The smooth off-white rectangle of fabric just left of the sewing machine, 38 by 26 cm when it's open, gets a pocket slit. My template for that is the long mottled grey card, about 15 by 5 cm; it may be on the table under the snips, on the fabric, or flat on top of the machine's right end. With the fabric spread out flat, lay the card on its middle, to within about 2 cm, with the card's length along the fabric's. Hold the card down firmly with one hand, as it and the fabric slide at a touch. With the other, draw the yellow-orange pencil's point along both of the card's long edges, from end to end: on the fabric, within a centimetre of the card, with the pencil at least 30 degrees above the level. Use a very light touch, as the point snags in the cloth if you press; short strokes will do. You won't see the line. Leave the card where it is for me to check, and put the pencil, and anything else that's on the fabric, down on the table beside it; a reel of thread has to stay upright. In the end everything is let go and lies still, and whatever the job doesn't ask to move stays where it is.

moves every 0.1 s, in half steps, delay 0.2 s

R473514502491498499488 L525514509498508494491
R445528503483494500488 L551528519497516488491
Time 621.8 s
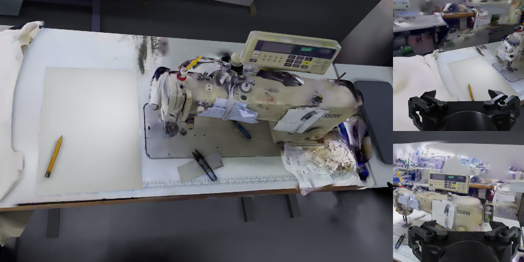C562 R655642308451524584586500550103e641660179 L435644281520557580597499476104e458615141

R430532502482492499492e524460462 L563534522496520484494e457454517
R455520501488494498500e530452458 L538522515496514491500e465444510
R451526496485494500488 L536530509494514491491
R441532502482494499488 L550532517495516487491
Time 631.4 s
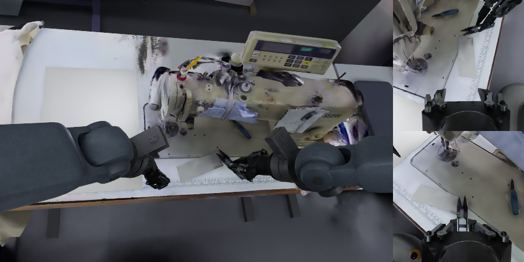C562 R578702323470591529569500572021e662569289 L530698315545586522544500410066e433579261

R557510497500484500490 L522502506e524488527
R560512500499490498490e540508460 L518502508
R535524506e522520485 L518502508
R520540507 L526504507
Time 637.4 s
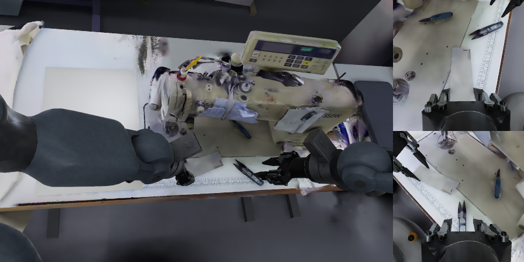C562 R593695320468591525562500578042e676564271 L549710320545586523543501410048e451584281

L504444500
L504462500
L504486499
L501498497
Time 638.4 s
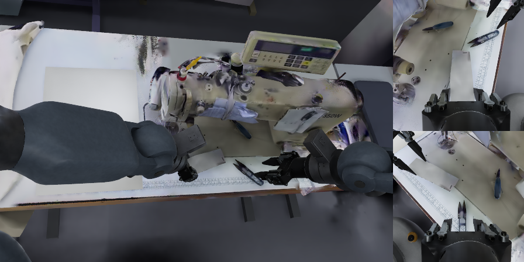C562 R593695320468591526563500578042e676564271 L549701320546586523544501410048e448578278

R474494495500504504500 L463496489
R474496495500506504492 L464494491499496498500
R464494497500510506492 L444492488501496497500
R456494492499508507495 L427494490501492497500
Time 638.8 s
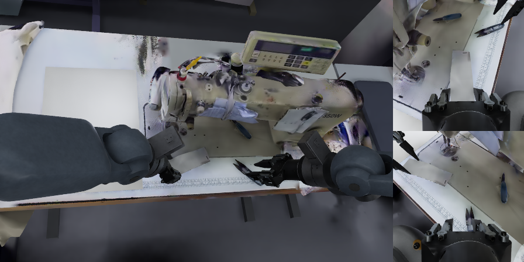C562 R587694319466590527567503574036e675565274 L537700318545586525548500412048e440577269

R474496493 L462496491
R473496496500506504492 L462496496502496499500
R464494495500510506492 L443492497502494499500e462508442
R458492491499508507494 L433496499499490498500e459510435
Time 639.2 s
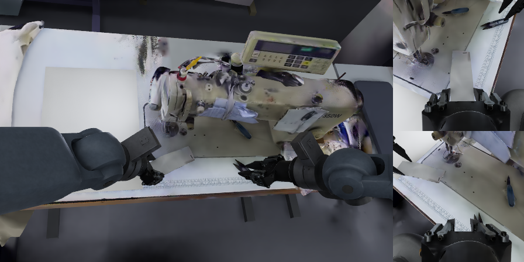C562 R580693318464589529571507570029e673566277 L526699316545585527552500414048e433576259

R449492490499510509491 L443496503501480497500
R441490492500514511492 L445496509502468499500
R436492485497514510488 L450500505498464501500
R435494487497514510492 L454498508500464500500
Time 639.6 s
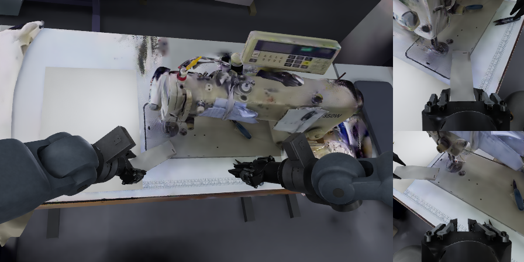C562 R571691317461586532576511563019e669569282 L513698317542584534562500421048e426578248

R434496492498514512487e468534539 L454498514500464500490
R437496493498514512491e467536537 L454500514500464500490
R435498494498516512500 L452500515500466500504
R434500496498516512500 L454502514499466498500
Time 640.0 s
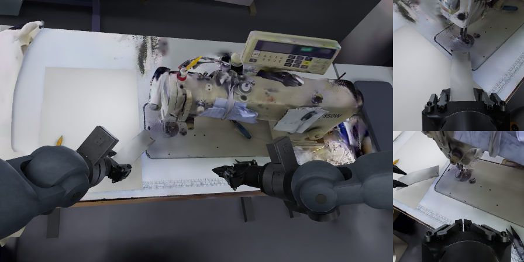C562 R558690315458584535582518554002e662573290 L502698320531585543581500442048e422580240

R436502497498514512500 L456502520502464499500
R437502504500516511500 L457504522500464500500
R438506506500516511500 L465506525497466499500
R436506506498516512500 L467506530498464501500
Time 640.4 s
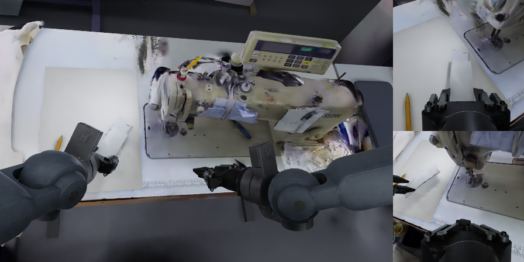C562 R544690314455580539586526544000e652580298 L492698324519585550594500466048e421583238

R438508507497518510500 L472510533498464501500
R435506509498518512500 L476512536498466501500
R436508508498516512500e452556519 L474512536496464501500
R439508509498516512500e452556515 L476514536496464501500
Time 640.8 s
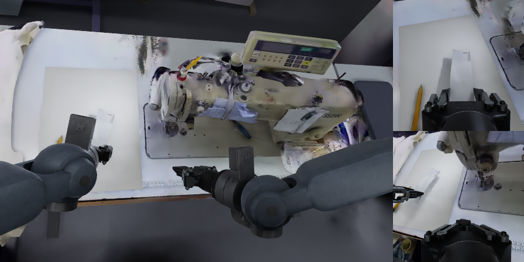C562 R531691315454577544588534532000e641588305 L485700330505586552600499492048e423584243

R462504507499510507500 L486508523499480503500
R468504506500510504500 L491518514
R463504510500512506500 L491526514500496500500e504518511
R459504506499510507500 L491526514
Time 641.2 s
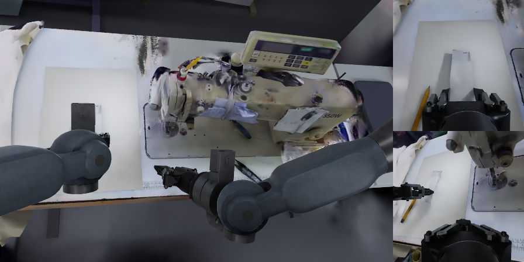C562 R521692315453575547589540524000e632597308 L482702335494586550599500511048e427585252

R480504508500508504500 L495514509
R483502507500506504500e491526499 L500510504
R483502505499506503500e491528499 L501510504
R480502504499506503500 L501510502
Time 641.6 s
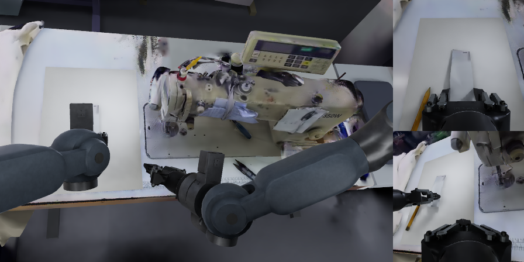C562 R515693316453573550588544518000e626601309 L480706337494587550599500513048e427587253

R481500506501504504500 L499508503
R488502507501504504500 L501506502
R490502506 L500506500
R489500504499504503500 L500506500
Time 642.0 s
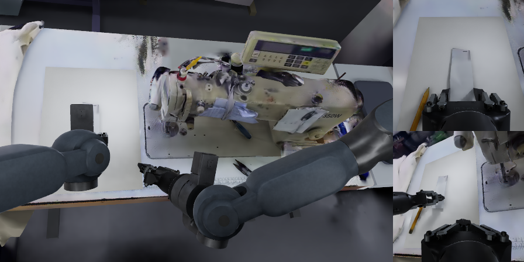C562 R511693316453572551588546515000e624605309 L480707338494587550599500513048e428588254

R487498505 L500508500
R491502506500504500500 L500508500
R496502506e499518496 L500506500
R497500503e505516496
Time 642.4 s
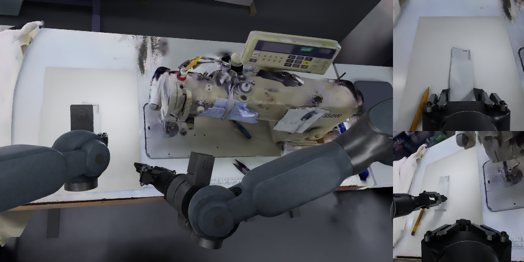C562 R509693316453572552587547513000e622607309 L480708338494586550599500513048e428588254

hold
R502500506
R502500506
R502500506
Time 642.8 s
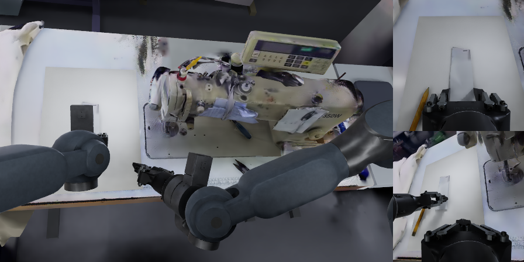C562 R508693316454572552587547513000e621608309 L480709338494586550599500513048e428588255

R502500506
hold
hold
hold
hold
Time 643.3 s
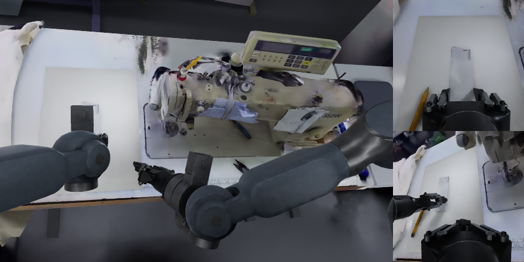C562 R508693317454572552587547513000e622609309 L480709338494586550599500513048e428589255

L500500500500500500514
L500500500500500500510
L500500500500500500506
hold
hold
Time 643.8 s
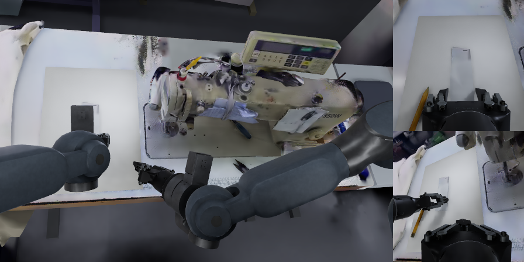C562 R508693317454572552587547513000e622609309 L480709338494586550599500513057e428588255

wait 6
L500482500500500500505
L499462498500500500505
R474506515 L482462481491506499495
R449514529 L468472463480514499493
R457510526 L469484471485508500495
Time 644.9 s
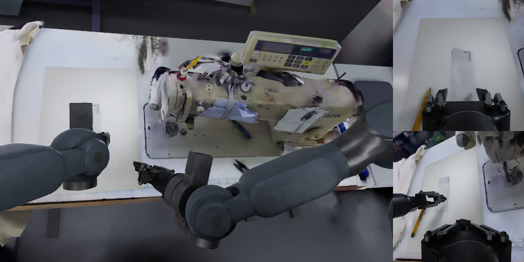C562 R508694318454572552587547513000e621609309 L479705337494587548599500511060e427587252

R461512526 L467486472485508500489
R449516529 L460488454478516500490
R456512524 L461486468485510500493
R457512528 L463486467483510500488
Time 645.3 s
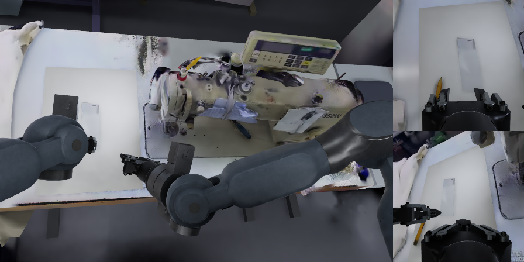C562 R498696323454572552587547513000e614612309 L473702328499593536600501501049e424583244

R447516530 L458486454477516501489
R457510526 L459488469484512502493e502466488
R459514527 L462508474489506500493e506466500
R453516528e454498497 L462522470489508500494
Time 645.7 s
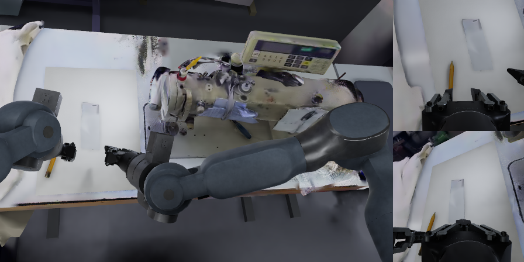C562 R489699329454572552587547513000e606614309 L465701319502598521600500491036e422580238

R458514523e456492498 L465522473490504502500
R477516522 L484508491
R485524517 L494498502
R491518506 Le516464519
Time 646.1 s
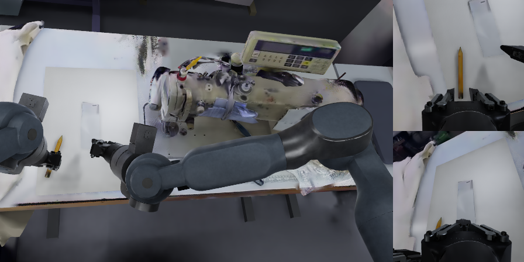C562 R480701334454572552587547513000e598615308 L459704313502599514599500487030e423575239

R494518502 Le521454526
R493520503 L497494503
R492520501
R496510500 Le522462523
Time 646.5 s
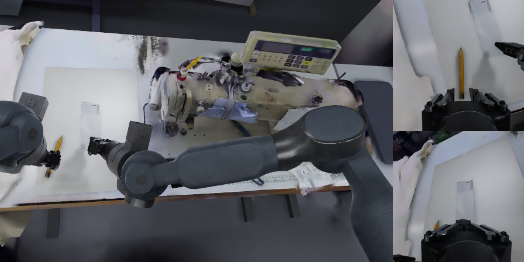C562 R479705336454572552587547513000e597617307 L459704313502599514599500487030e426570242

R497508497 Le530450533
R497508497 L494494502
R497508497
R496508495 Le532458530
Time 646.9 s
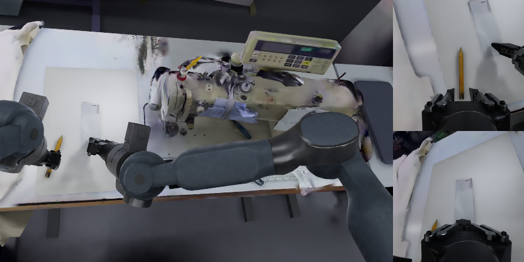C562 R478708336454572552587547512000e597621306 L459704314502599514599500487030e428566245

R498508494 Le539448538
R500510494 L494498502
R500508494
R500506496 Le526472522
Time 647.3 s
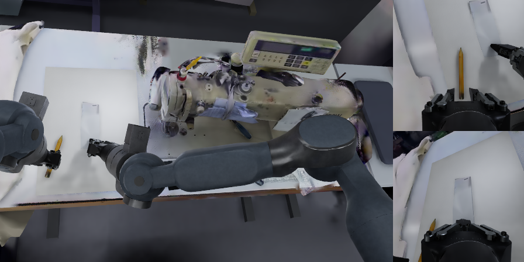C562 R478709336454572553587547512000e597623305 L459704314502599514599500486030e431561249

R500506496 Le526472522
R500506496 L497496503
R500506496
R500504496
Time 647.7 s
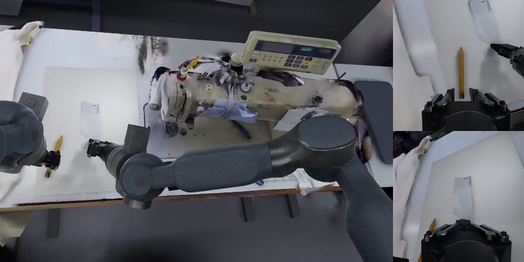C562 R478710336454571553587547513000e597623305 L459704313502599514599500487030e433559251

R500504496
R500504496
R500504496
R500502496
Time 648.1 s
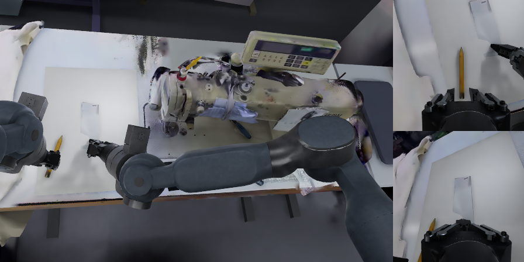C562 R478710336454571553587547513000e597623305 L459704313502599514599500487030e434558251

R500502496
R501504497 L500504500
R501504497 L501508502
R500502496 L500510500
R500502496 L502510499e523486525
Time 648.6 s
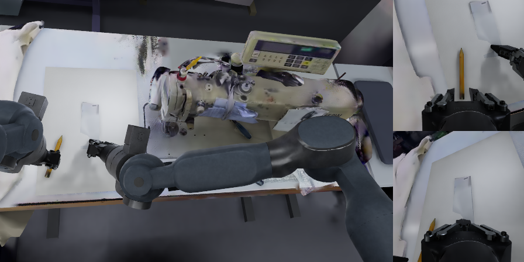C562 R478710336454571553587547513000e597623305 L459704314502599514599500487030e435558252

R501502497 L503510501e527482530
R501502497 L497512497
R501502497 L497512497
R500502496 L499512496
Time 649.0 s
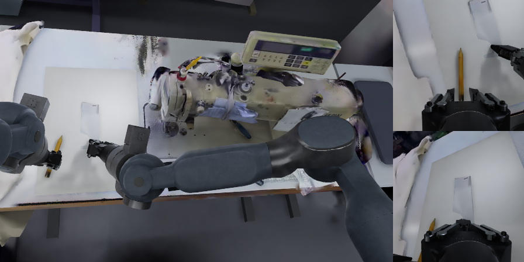C562 R478710336454571553587547513000e597623305 L459706314502599514599500487030e438556256

R500502496 L499512498e516494517
R501502497 L502512499e519494520
R501502497 L499512496
R501502497 L498512494
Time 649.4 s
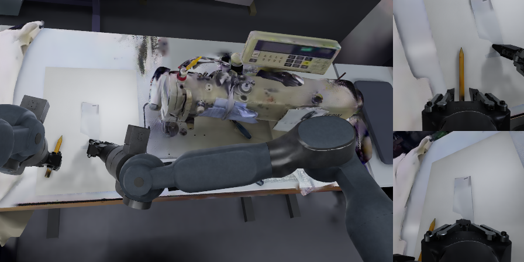C562 R478710336454571553587547513000e597623305 L459708314502599515599500487030e439557258

R501502497 L499512496
R500502496 L499512498
R500502496 L500500500
R501502497 L500500500
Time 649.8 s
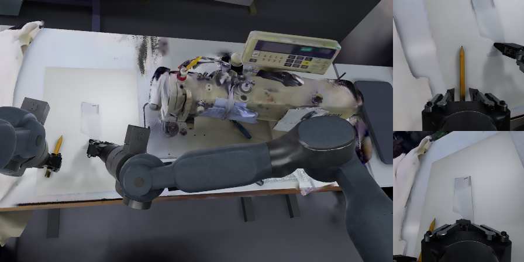C562 R478710336454571553587547513000e597623305 L459710314502599514599500487030e440557259

R501502497
R501502497
R501502497
R501502497 L499500498500500500470
R500502496 L500500500500500500470
R500502496 L501500497498500501481
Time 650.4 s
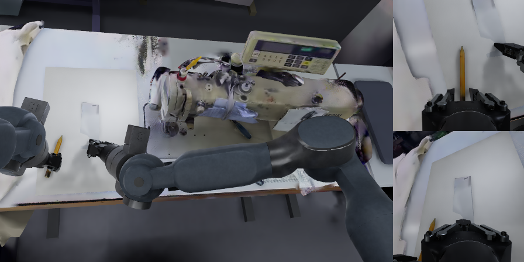C562 R478710336454571553587547513000e597623305 L459710314502599514599500487025e440557260

R501502497 L499500498500500500491e507496506
R501502497 L500500500500500500491
R501502497 L499500498500500500491
R501502497 L500488500
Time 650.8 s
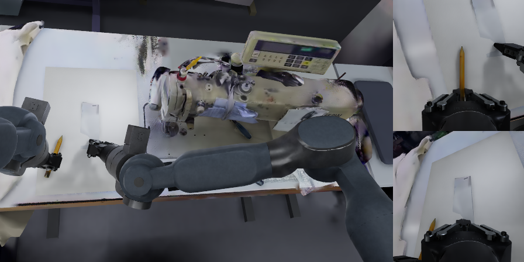C562 R478710336454571553587547513000e597623305 L459710314502599514599500487010e441557260

R501502497 L500478500
R501502497 L501458502
R501502497 L500446500
R501502497 L501464504e513468490
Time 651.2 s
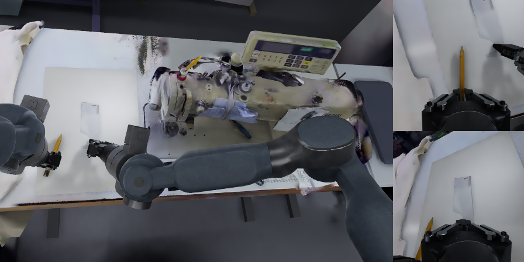C562 R478710336454571553587547513000e597623305 L459707314502599514599500487010e441555259

R501502497 L503488501e512486504
R501502497
R501502497
R501502497
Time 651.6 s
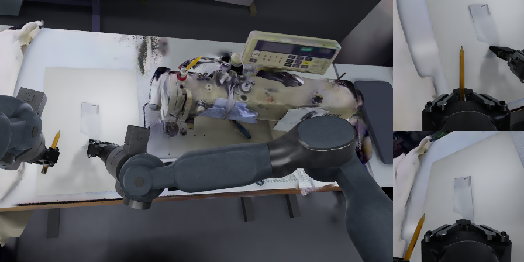C562 R478710336454571553587547513000e597623305 L459701314502599514599500487010e443550257

R501502497
R501502497
R501502497
R501502497
R501502497 L496496512502516506491
R501502497 L493492526506530509491
R501502497 L492490533507534508491
R501502497 L489490532507536508491
R501502497 L489490530507536508491e524488516
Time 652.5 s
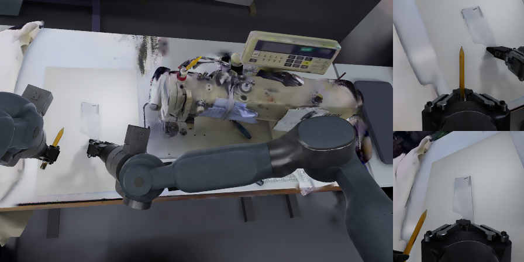C562 R478710336454571553587547513000e597623305 L458700317501599516596504472010e444549258

R501502497 L487488533507534508491e523488514
R501502497 L487488533506534510491
R501502497 L487488533508534510491
R501502497 L489490532507534508490
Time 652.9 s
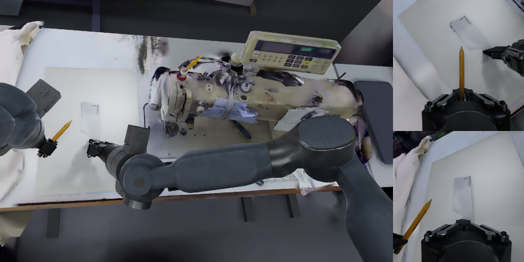C562 R478710336454571553587547513000e597623305 L457698324500598522585511448010e448547260

R501502497 L486490529506534509490
R501502497 L489490532507534508491
R501502497 L491492532507534508491e499504503
R501502497 L492494529506534509491e500504504
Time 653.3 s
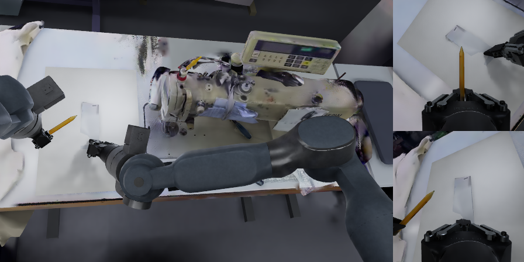C562 R478710336454571553587547513000e597623305 L455695330501596527567519428010e451546262

R501502497 L496492534507534508490
R501502497 L496492534507536508491
R501502497 L495494530506534509491
R501502497 L495496530506534510490
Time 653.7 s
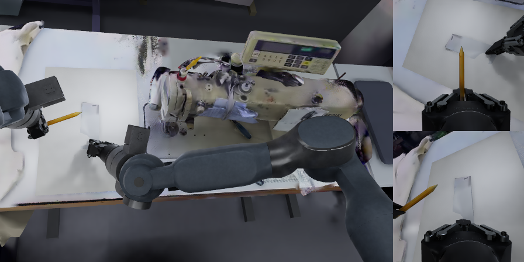C562 R478710336454571553587547513000e597623305 L454693337503595532544527414010e452546263

R501502497 L498494533508534510490
R501502497 L498496533507534508490e499510507
R501502497 L499496535507534508490e497512508
R501502497 L504494537507534508491
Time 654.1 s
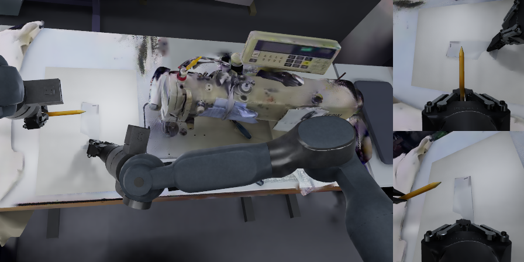C562 R478710336454571553587547513000e597623305 L454692343506593535518533408010e454546266

R501502497 L506494536507536508490
R501502497 L507494538507536508490
R501502497 L504496537508534510490
R501502497 L506496536508534510491
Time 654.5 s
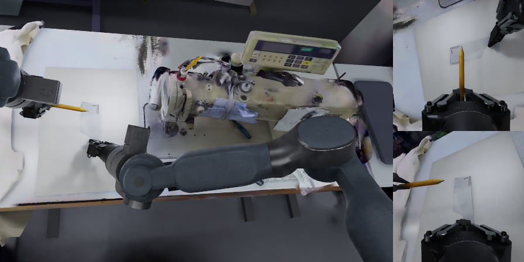C562 R478710336454571553587547513000e597623305 L456690350511592537491538408010e455548268

R501502497 L508498536507534508490e498518512
R501502497 L508498536507534508491e496520510
R501502497 L510496537509534507491
R501502497 L512498536507534508491
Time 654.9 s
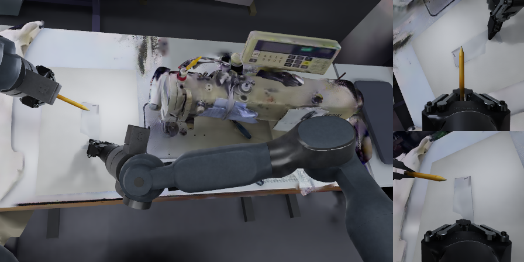C562 R478710336454571553587547513000e597623305 L457690357515591539465541416010e457550272

R501502497 L514498535507536508490
R501502497 L516498535507536508490
R501502497 L515498533507534508491
R501502497 L519498531509534507491e496522510
